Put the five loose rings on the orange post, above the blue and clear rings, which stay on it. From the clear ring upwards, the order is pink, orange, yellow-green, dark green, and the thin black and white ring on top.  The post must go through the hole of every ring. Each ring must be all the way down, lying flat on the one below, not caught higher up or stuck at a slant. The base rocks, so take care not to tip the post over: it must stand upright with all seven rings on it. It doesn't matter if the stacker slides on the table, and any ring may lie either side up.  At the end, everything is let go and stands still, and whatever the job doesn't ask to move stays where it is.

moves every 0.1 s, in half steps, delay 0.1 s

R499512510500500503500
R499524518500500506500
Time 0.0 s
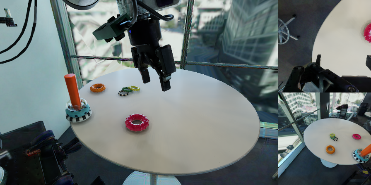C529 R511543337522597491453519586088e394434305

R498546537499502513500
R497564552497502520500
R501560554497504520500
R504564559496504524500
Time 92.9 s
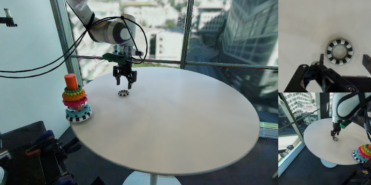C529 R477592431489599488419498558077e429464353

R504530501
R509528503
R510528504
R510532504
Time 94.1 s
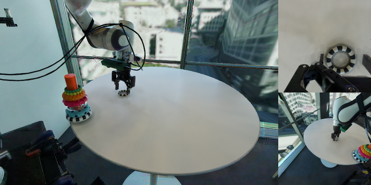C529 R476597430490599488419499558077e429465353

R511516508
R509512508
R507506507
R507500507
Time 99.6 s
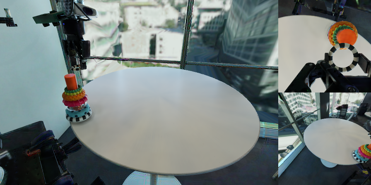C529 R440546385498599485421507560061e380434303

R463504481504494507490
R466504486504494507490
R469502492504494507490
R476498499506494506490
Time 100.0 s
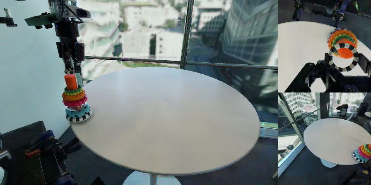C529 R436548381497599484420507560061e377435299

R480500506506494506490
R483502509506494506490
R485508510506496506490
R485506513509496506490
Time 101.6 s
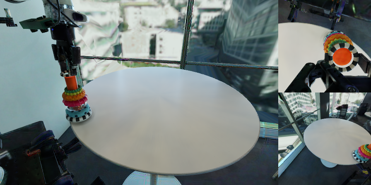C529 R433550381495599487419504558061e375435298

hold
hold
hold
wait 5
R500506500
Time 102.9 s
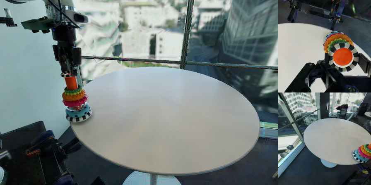C529 R433551381494599486419504559061e376435299

R501518501
R503522503
R501524501
R503524500
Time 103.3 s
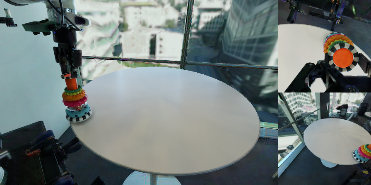C529 R433552381493599485419504558061e377435300

R501526499
R503528497504500496490
R503528497504500496490
R503528497504500496490
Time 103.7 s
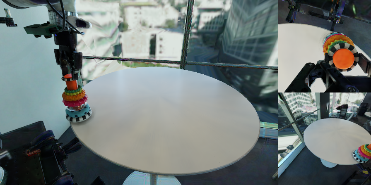C529 R433555381493599485419503558061e378434302

R503528497504500496490
R500528497504500496490
R500528497504500496490
R500528497504500496490
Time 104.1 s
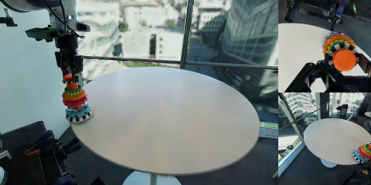C529 R433557381493599485419503558061e379434303

R503526497504500496490
R503526497504500496490
R503528497504500496490
R501526496504500496490
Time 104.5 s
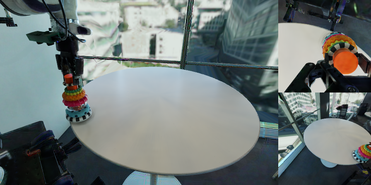C529 R433560381493599485419503558061e380434304

R501526496504500496490
R501520496504500496490
R501516496504500496490
R501512499503500494516
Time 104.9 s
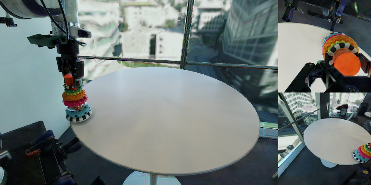C529 R433562381492599485419503558061e381434305

R501510499504500493516
R500508497503500494516
R500504494501500496510
R501500496
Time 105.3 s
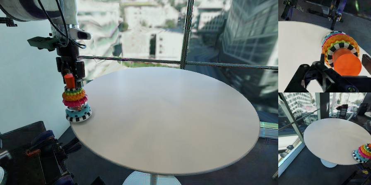C529 R433564381494599486419503558077e381434305

R501496496
R503494497
R503494497
R503494497
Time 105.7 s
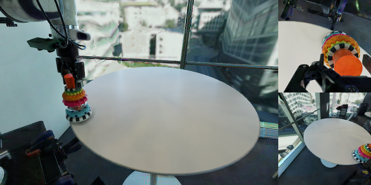C529 R433564381494599487419503558077e381434305

R501496496
hold
hold
hold
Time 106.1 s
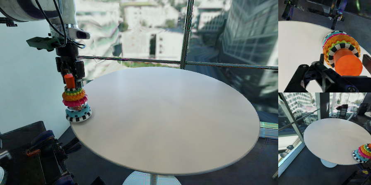C529 R433563380495599487419504558077e380434304

hold
hold
hold
R499484501500500500511
R499468501500500500511
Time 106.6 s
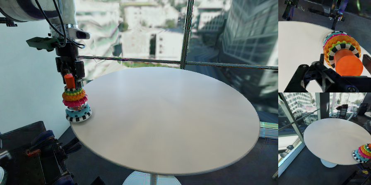C529 R433563380496599487419504558078e380434303

R503434508499500501510
R509402517
R519384529
R526380539
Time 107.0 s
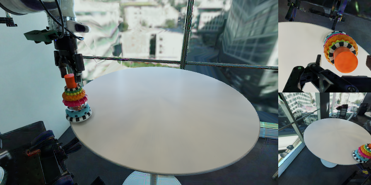C529 R434554382496599486419505558088e377434301

R525404535
R523428531
R517460520
R511480511
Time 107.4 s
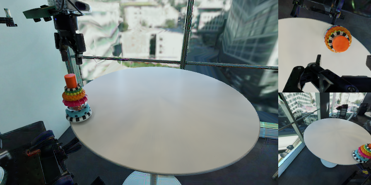C529 R437541386497599487419505558088e376435299

R509494508
R507498507
R507498507
R507498507
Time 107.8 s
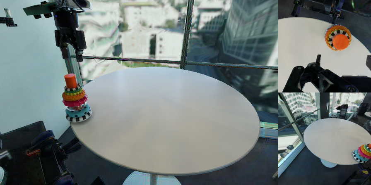C529 R437540386497599487419505559088e376435299

R506498508
R506500508
R503502506
hold
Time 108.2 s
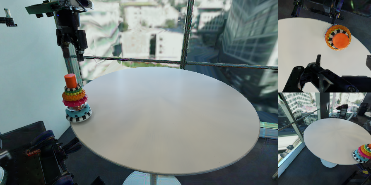C529 R438540386495599486419504559088e377434300

hold
hold
hold
hold
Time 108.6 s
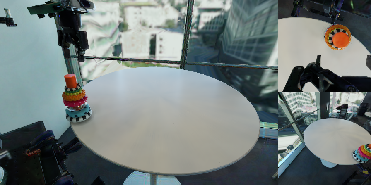C529 R438540387495599486419504558088e378434301

hold
hold
hold
hold
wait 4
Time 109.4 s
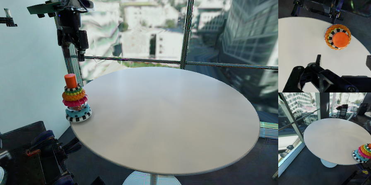C529 R438540387495599486419504558088e378434301

hold
hold
R499504499
R499504499
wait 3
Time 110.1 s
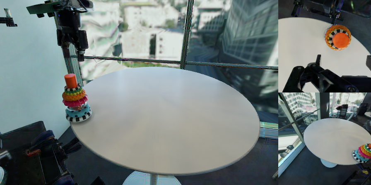C529 R438540386495599486419504558088e378434301

hold
hold
hold
hold
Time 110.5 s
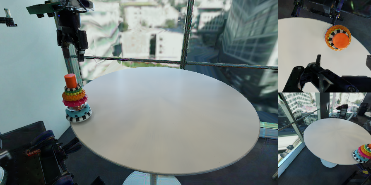C529 R438540386495599486419504558088e378434301

hold
hold
hold
hold
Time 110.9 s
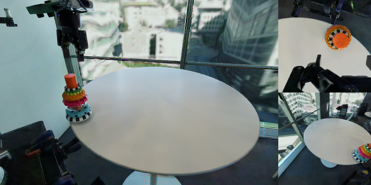C529 R438540386495599486419504558088e378434301

hold
hold
hold
hold
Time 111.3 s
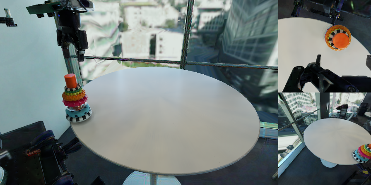C529 R438540386495599486419504558088e378434301

done
